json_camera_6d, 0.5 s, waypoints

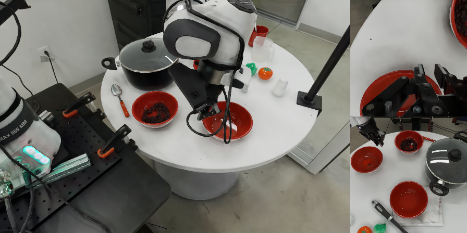R 73 -9 650, -15 60 79, -45 -75 49, 24. Camera 576, -3 -66 -75
{"arm": {"position": [0.073, -0.009, 0.650], "rotation": [-0.881, 0.281, -0.381, -0.449, -0.750, 0.486], "gripper": 0.024}}

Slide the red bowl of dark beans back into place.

{"arm": {"position": [0.003, -0.015, 0.631], "rotation": [-0.822, 0.433, -0.370, -0.555, -0.757, 0.344], "gripper": 0.024}}
